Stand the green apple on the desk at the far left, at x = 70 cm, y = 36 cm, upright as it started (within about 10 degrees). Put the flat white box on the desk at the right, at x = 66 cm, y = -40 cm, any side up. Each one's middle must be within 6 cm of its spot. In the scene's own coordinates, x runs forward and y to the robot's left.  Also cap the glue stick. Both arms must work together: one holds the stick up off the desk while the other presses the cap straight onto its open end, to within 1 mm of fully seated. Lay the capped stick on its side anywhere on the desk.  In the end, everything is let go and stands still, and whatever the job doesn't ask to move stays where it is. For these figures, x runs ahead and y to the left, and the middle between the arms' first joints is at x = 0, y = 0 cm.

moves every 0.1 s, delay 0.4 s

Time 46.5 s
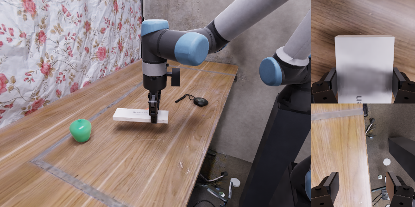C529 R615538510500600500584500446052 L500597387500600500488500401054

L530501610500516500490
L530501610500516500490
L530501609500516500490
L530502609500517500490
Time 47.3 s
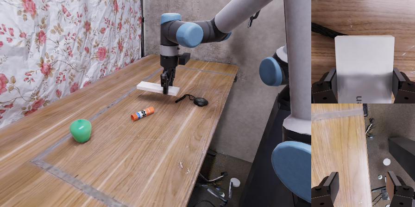C529 R615538510500600500584500446052 L514597440500600500461500408054

L529502609500517500490
L529502609500517500490
L529502609500517500490
L530502609500517500490
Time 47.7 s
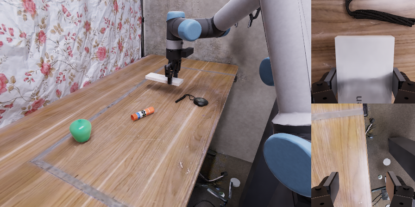C529 R615538510500600500584500446052 L522597466500600500448500415054

L530502609500517500490
L528508602500516500490
L527513596499515500490
L521523573499512500490
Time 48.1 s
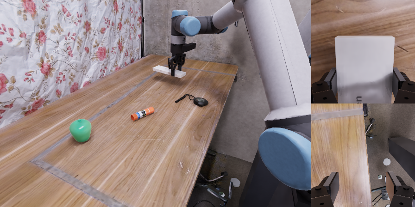C529 R615538510500600500584500446052 L529596493500600500436500423054

L515530552499508500490
L509531531500505500490
L505529517
L502522508
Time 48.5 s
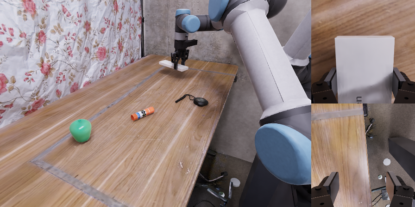C529 R615538510500600500584500446052 L536597518500600500426500432054

L501515504
L500509502
L500506501
L500504501
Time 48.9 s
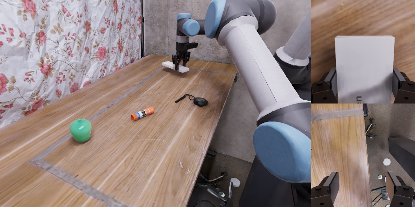C529 R615538510500600500584500446052 L539604528500600500423500436054

L500503500
L500503500
L500502500
hold
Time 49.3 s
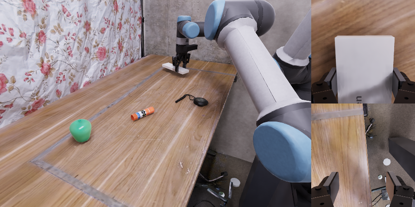C529 R615538510500600500584500446052 L539606528500600500423500437054

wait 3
L500505500
L500511500
L500514500
L500517500
L500515499
L500513499
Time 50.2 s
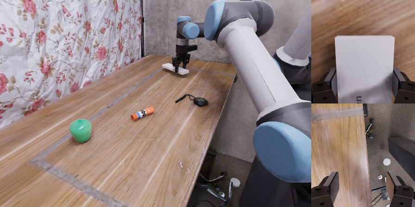C529 R615538510500600500584500446052 L539607529500600500423500437054

L500509499
L500506499
L500503499
L500502499
